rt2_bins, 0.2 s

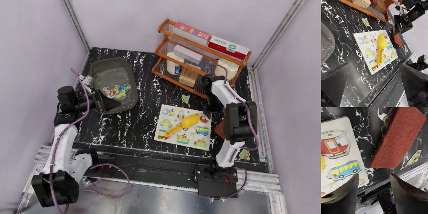R 277 -304 92, -4 -38 -93, -21 -90 38, 49. L 247 198 248, 61 -77 -20, -49 -56 66, 85. Camera -165 -34 975, 48 3 -88, 6 -100 1

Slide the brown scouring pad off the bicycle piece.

0 122 125 111 102 144 109 122 128 128 128 128 128 128 0
